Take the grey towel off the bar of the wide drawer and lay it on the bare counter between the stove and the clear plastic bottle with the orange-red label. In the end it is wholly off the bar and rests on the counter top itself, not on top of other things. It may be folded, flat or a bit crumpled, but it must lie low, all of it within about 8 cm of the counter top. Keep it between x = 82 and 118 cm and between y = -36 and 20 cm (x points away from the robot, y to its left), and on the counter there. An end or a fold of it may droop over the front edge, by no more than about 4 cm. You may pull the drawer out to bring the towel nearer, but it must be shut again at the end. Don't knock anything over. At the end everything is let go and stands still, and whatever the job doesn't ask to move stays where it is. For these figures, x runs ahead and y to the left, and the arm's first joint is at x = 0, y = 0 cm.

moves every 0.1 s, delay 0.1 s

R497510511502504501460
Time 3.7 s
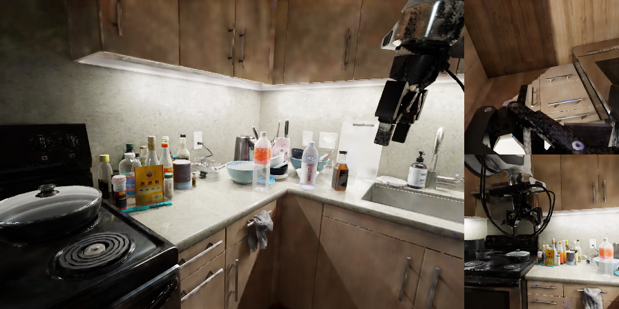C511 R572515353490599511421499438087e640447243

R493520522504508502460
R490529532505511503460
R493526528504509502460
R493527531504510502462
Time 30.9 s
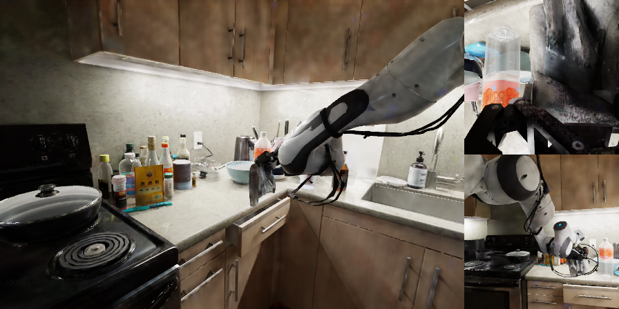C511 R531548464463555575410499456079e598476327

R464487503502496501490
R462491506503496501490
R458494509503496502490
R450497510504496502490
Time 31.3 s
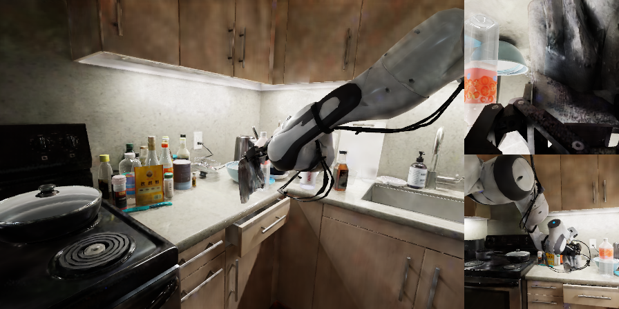C511 R522545462460553574412499453079e594476325

R456499511503496502490
R453503512504496502490
R451504513504496503490
R446505515505496503490
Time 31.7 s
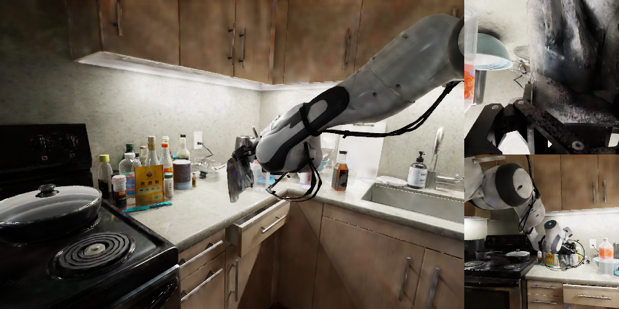C511 R510544461456551574414499449079e589480326

R455504514505497503490
R452504514505497503490
R450504514506497503490
R447503514506496503490
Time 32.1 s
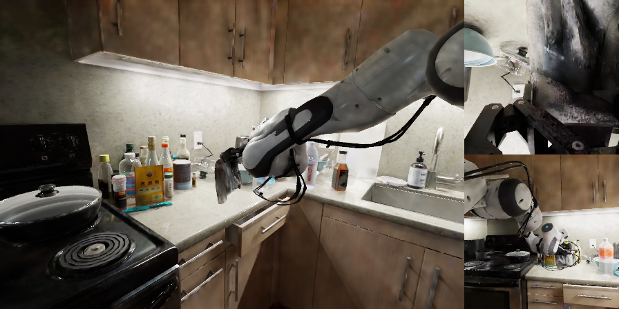C511 R498545461453548574416499446079e583486327

R454503513505497503490
R458504512504497503490
R463503512504497503490
R467502512504497502490
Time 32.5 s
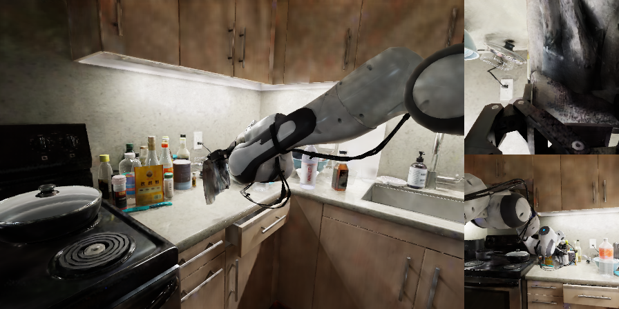C511 R487546461449544574417499444079e578494328

R470502512503498502490
R474503511503498501490
R477503510503498501490
R479502509502499501490
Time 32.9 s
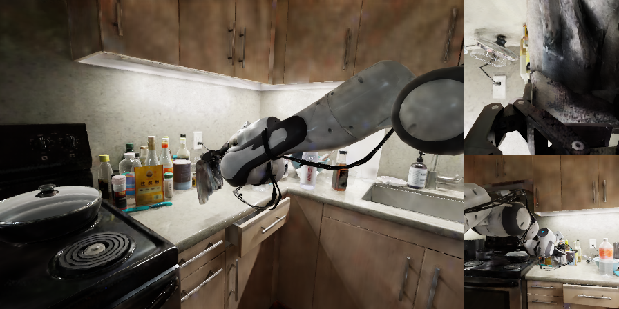C511 R482546462448542574418500443079e576499328

R480502508502499501490
R481502508
R481502507502498501490
R484503507
